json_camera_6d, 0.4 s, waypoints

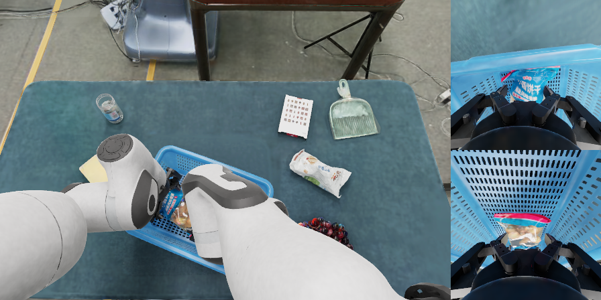R -81 177 798, -55 15 82, -33 86 -38, 85. L -161 148 820, 13 47 87, 48 -80 36, 85. Camera 862, -1 -40 -92
{"right": {"position": [-0.081, 0.177, 0.798], "rotation": [0.765, 0.481, 0.429, -0.331, 0.864, -0.379], "gripper": 0.085}, "left": {"position": [-0.161, 0.148, 0.820], "rotation": [-0.869, -0.369, 0.330, 0.476, -0.803, 0.358], "gripper": 0.085}}

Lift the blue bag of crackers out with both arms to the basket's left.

{"right": {"position": [-0.083, 0.188, 0.828], "rotation": [0.765, 0.478, 0.431, -0.329, 0.866, -0.377], "gripper": 0.085}, "left": {"position": [-0.161, 0.158, 0.847], "rotation": [-0.870, -0.364, 0.333, 0.472, -0.809, 0.351], "gripper": 0.085}}
